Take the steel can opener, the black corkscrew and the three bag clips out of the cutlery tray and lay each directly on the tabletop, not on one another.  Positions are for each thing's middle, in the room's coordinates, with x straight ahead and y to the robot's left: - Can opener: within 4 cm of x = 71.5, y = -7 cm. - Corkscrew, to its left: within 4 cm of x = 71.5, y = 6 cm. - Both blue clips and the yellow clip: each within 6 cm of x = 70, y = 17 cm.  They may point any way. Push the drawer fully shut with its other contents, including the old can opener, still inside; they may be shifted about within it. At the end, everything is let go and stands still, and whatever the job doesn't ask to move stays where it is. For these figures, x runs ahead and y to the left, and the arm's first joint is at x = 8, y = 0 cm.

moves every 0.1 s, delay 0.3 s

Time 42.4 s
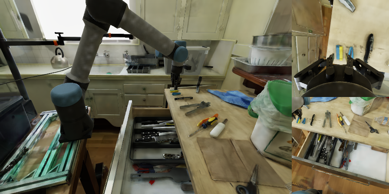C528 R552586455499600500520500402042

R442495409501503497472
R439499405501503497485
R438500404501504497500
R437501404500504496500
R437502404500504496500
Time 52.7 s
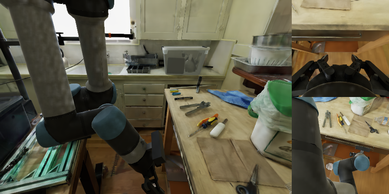C528 R516611309550586501501500400084

hold
hold
hold
hold
hold
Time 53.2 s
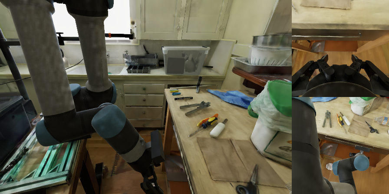C528 R515610309549587500501499400085

hold
hold
hold
hold
hold
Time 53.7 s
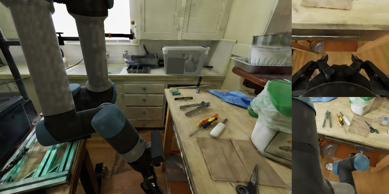C528 R515610309550587500501499400085

hold
hold
hold
hold
